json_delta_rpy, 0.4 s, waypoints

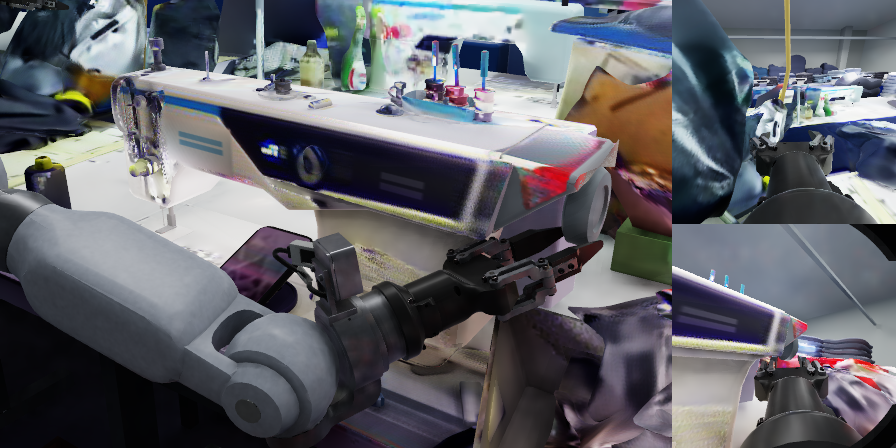R 335 -943 137, 80 -55 25, -59 -79 14, 49. L 655 205 226, 95 -14 -28, -15 -99 0, 90. Camera -294 -1108 419, 76 51 -40, 56 -83 0

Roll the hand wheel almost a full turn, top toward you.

{"right": {"position": {"x": 6.5, "y": 10.7, "z": 2.6}, "rotation": {"roll": -0.6, "pitch": 0.3, "yaw": 1.0}, "grip": 0.50}}
